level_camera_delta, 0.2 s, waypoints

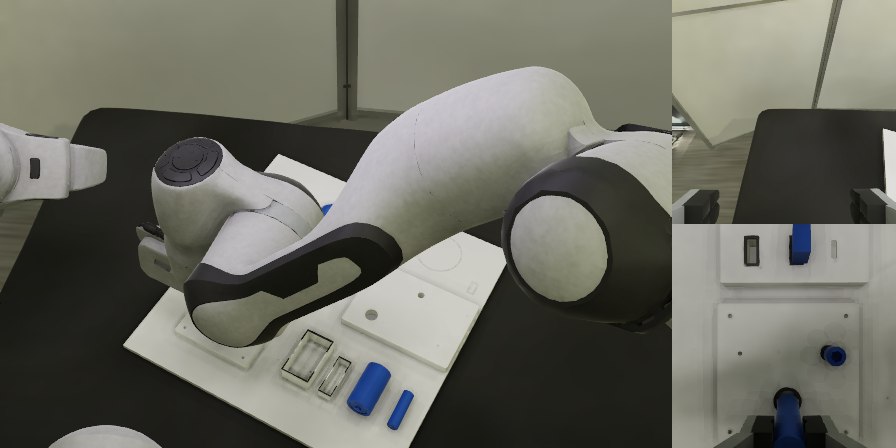R -146 898 556, 0 100 0, 87 0 -48, 16. L -359 746 678, 7 71 70, 100 0 -9, 75. Camera 955, 0 79 61, 100 0 0

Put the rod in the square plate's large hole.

R500501501500500500484 L500500500500500500503
